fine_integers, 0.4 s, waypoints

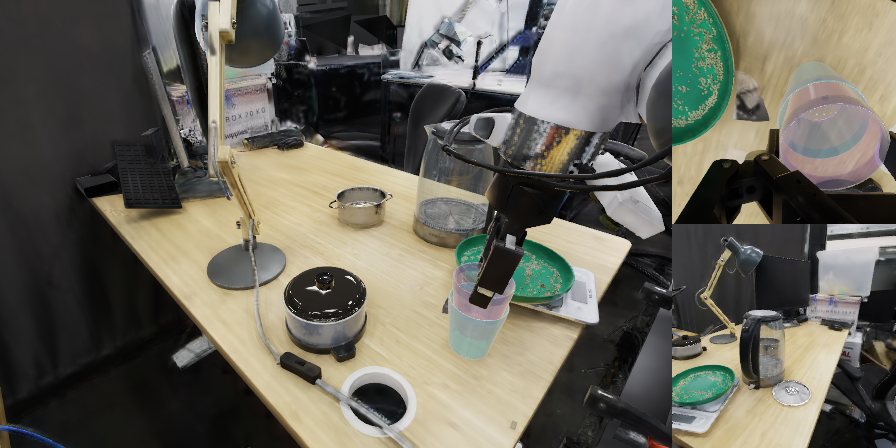R 358 145 112, 15 6 -99, -38 93 0, 74. Camera 209 526 406, 66 -58 -49, -67 -74 -2
35757,14515,11156,-5714,29276,479,7448

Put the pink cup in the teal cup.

36202,14261,9472,-5543,29135,498,3515
